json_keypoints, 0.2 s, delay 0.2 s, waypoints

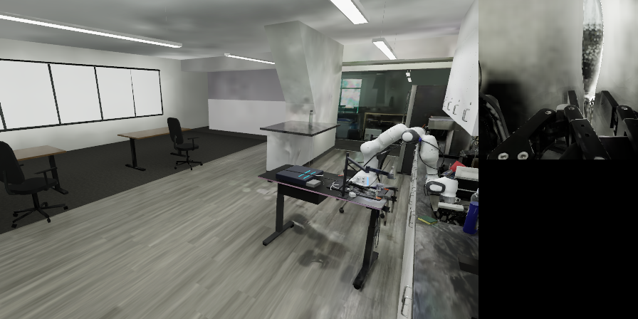R 560 -121 -130, 4 -5 -100, -98 -19 -3, 30. Camera 541 -2340 818, -64 72 -27, 75 66 0
{"arm": {"points": [554.9, -114.1, -10.2, 584.6, -115.8, -129.1, 535.7, -125.5, -130.7]}}

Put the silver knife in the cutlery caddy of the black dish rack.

{"arm": {"points": [546.8, -59.2, 8.0, 579.2, -75.7, -109.7, 524.7, -86.7, -110.0]}}
